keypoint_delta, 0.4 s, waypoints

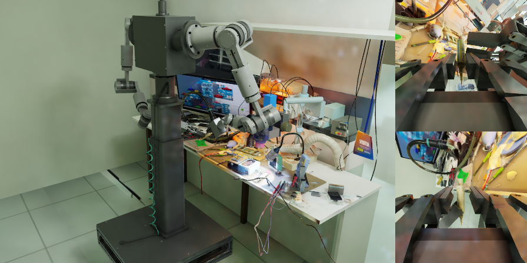R 76 728 1955, -23 53 81, 46 80 -39, 33. L 23 738 1954, 89 43 15, 40 -57 -71, 17. Base. Camera 907, 0 34 94, 100 0 0

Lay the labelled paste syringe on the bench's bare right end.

R495509516499497502503504498 L500500500497504505503496496 B500500500
